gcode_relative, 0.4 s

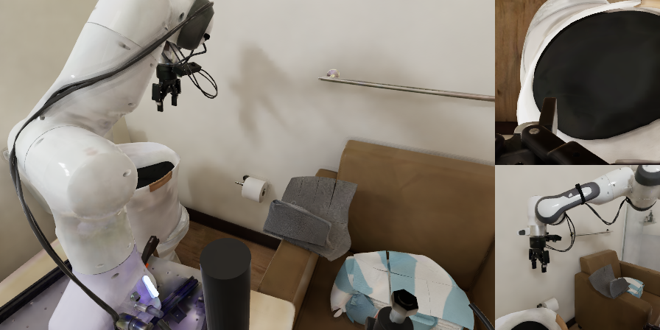R 624 251 182, -9 7 -99, -100 2 9, 88. Camera -261 -374 571, 81 27 -53, 32 -95 0

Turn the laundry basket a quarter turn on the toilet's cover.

G91 G1 X0.2 Y0.0 Z0.1 A0.0 B0.0 C0.0 S88.0
